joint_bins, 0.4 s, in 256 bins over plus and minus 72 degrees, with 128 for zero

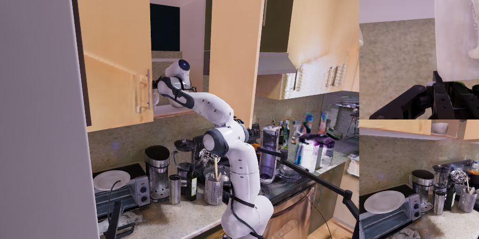R joints -1 12 0 -62 1 138 4, 771 -12 754, 90 0 -43, 5 99 10, 9. Camera -437 655 926, 79 -56 -27, -58 -82 0

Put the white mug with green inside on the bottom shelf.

127 128 129 128 128 128 128 0
